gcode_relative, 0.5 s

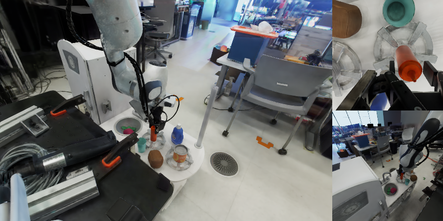R 616 43 92, -1 0 -100, 21 98 0, 49. Camera 176 -353 668, 64 48 -61, 65 -75 9

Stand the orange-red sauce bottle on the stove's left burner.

G91 G1 X0.0 Y0.7 Z42.9 A0.0 B-0.1 C-0.1 S86.7
